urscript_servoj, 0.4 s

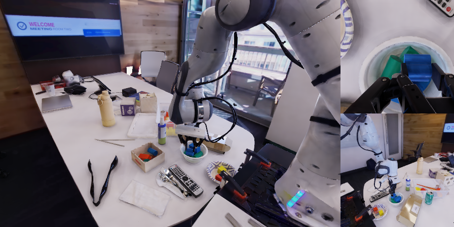R joints 18 42 -14 -132 42 167 26, 472 -25 83, -3 0 -100, 87 49 -2, 38. Camera 33 536 657, 65 -61 -46, -67 -74 2
servoj([0.3160, 0.7254, -0.2433, -2.2951, 0.7300, 2.9081, 0.4521])
rq_move(143)

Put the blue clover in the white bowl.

servoj([0.2872, 0.7275, -0.2150, -2.2975, 0.7349, 2.9476, 0.4173])
rq_move(97)
